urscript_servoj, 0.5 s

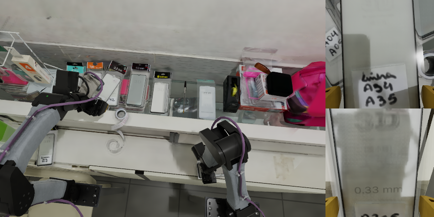R joints 30 134 27 11 12 111, 160 -254 -181, 1 -22 -97, -98 -17 2, 74. L joints -3 86 60 -38 11 20, 352 263 118, 44 -21 -87, -42 -91 1, 74. Camera 54 -26 879, 36 2 -93, 10 -99 1
servoj([0.5258, 2.3434, 0.4762, 0.1940, 0.2012, 1.9343]) # right
rq_move(52) # right
servoj([-0.0464, 1.4960, 1.0518, -0.6569, 0.1907, 0.3414]) # left
rq_move(51) # left

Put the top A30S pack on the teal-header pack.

servoj([0.5271, 2.3368, 0.4751, 0.1962, 0.2010, 1.9338]) # right
rq_move(72) # right
rq_move(68) # left
